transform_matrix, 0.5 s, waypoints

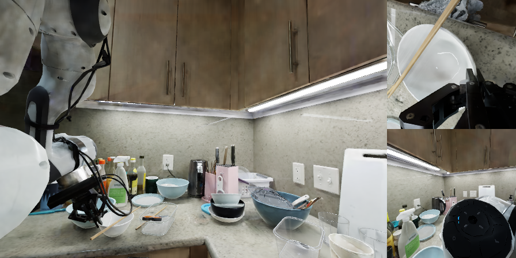R 414 247 63, 33 -31 -89, -66 60 -45, 4. Camera -23 -292 374, 93 37 8, 37 -93 3
matrix: -0.677 -0.657 0.332 0.414 -0.736 0.603 -0.308 0.247 0.002 -0.453 -0.892 0.063; gripper: 0.004

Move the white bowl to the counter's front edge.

matrix: -0.678 -0.654 0.336 0.413 -0.735 0.604 -0.309 0.246 -0.001 -0.456 -0.890 0.065; gripper: 0.000
